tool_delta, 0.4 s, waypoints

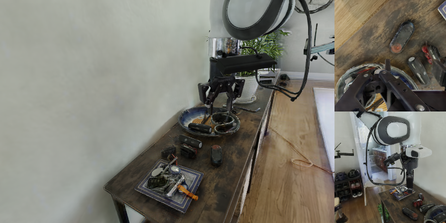R 147 247 497, -1 100 2, -97 0 -26, 62. Camera 437, -4 43 90, 100 8 0

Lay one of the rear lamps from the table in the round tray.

R503504638502503557501
